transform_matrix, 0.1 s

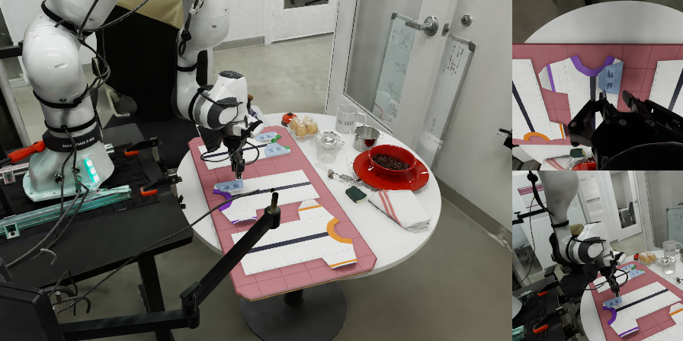R 435 -18 81, 2 0 -100, 19 98 0, 44. Camera -33 -1011 894, 38 71 -59, 88 -47 0
matrix: -0.981 0.191 0.025 0.435 0.191 0.982 0.000 -0.018 -0.024 0.005 -1.000 0.081; gripper: 0.044

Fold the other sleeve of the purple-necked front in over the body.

matrix: -0.980 0.201 0.003 0.426 0.201 0.980 0.003 -0.017 -0.003 0.003 -1.000 0.090
